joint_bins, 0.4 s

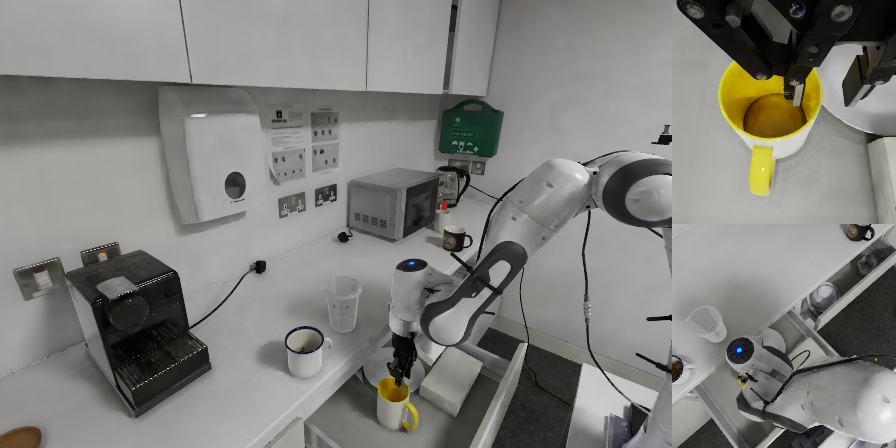R joints 8 23 7 -128 -5 150 20, 525 146 -89, -1 0 -100, -1 -100 0, 36. Camera 228 773 601, 61 -71 -35, -76 -65 0

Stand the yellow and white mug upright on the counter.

129 135 127 129 127 133 129 106
